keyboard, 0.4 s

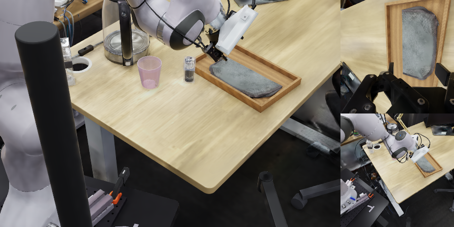R 182 820 1210, 43 81 40, -59 59 -55, 75. Camera 969, 0 66 75, 100 0 0

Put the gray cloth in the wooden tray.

> d1 f2 x1
